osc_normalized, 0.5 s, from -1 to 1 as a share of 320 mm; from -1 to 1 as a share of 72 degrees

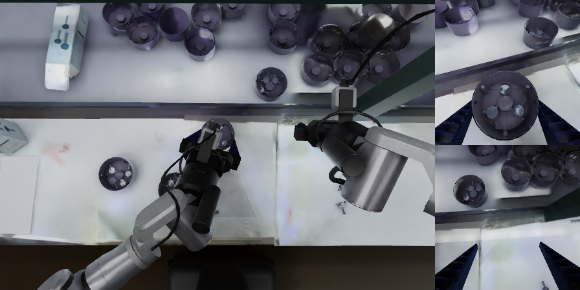R 467 -254 132, 50 -2 -87, -4 -100 0, 98. L 454 0 53, 75 -25 -62, -31 -95 1, 87. Camera 302 -2 859, 16 0 -99, 0 -100 0

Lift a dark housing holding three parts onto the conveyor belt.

[0.000, 0.000, 0.000, 0.000, 0.000, 0.000, -0.89, 0.377, 0.194, 0.010, 0.002, 0.003, 0.060, -0.42]
